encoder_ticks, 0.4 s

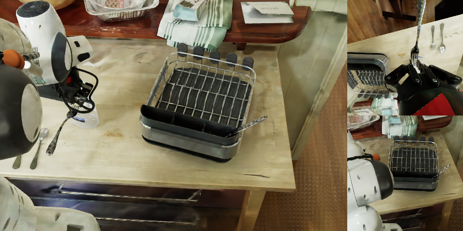R joints 20 -12 6 -148 -5 142 23, 412 196 224, 11 -1 -99, -12 99 -2, 23. Camera -130 -340 1050, 57 25 -78, 40 -92 0
2281,1913,2117,365,1992,3665,2314,23

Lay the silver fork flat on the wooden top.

2336,1981,2117,403,2091,3688,2154,0
